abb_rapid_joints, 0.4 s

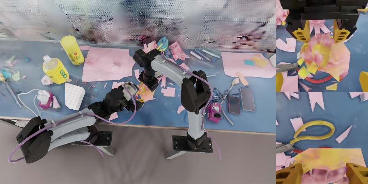R joints 41 116 99 -73 0 85, 287 -15 101, -1 0 -100, -69 -73 1, 49. L joints -48 52 17 9 -5 -2, 216 51 129, 66 -61 -44, -68 -74 0, 93. Camera -158 22 876, 46 2 -89, 6 -100 1
T_ROB_R: MoveAbsJ [41.3,115.9,98.6,-73.4,-0.3,84.6], vmax, fine, tool0;
T_ROB_R: g_MoveTo 48.5;
T_ROB_L: MoveAbsJ [-48.0,52.4,17.0,9.2,-4.5,-2.3], vmax, fine, tool0;
T_ROB_L: g_MoveTo 93.0;

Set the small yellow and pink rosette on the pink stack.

T_ROB_R: g_MoveTo 45.4;
T_ROB_L: MoveAbsJ [-48.4,67.0,18.6,27.4,-6.9,-3.4], vmax, fine, tool0;
